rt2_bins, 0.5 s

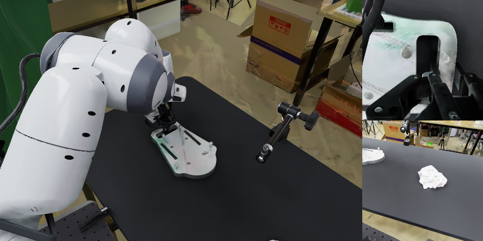R 508 445 17, 0 -1 -100, -8 100 -1, 22. Camera 114 -258 817, 41 60 -68, 83 -56 0

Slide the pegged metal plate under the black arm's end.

0 139 69 128 128 129 130 255
